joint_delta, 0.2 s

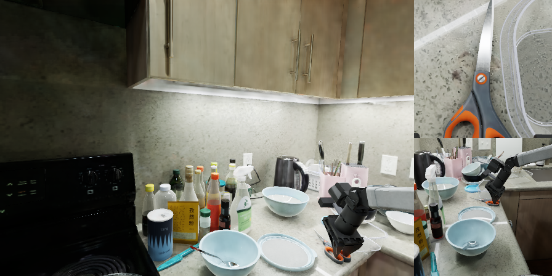R joints -22 145 126 -42 3 4, 523 -214 18, 42 -22 -88, -44 -90 1, 29. Camera 173 491 475, 88 -46 -11, -46 -89 2

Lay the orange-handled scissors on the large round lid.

R500503485539495497500
